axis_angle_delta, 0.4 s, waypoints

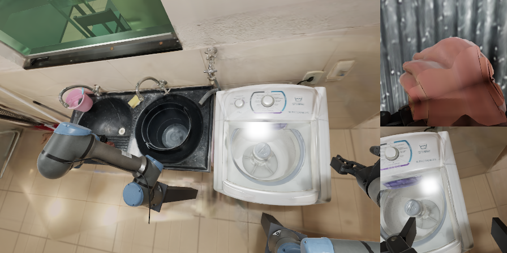R 369 -434 437, 50 2 -87, 0 -100 -2, 87. L 169 867 -29, -18 -4 -98, -96 -23 18, 72. Camera 192 -156 1120, 23 35 -91, 30 -91 -28

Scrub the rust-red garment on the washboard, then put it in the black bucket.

right position: 0.0 0.0 0.0; rotation: 0.51 -0.72 0.48 0.1; gripper: 8.8
left position: 1.4 0.0 -0.6; rotation: -0.95 -0.28 -0.14 0.4; gripper: 3.3
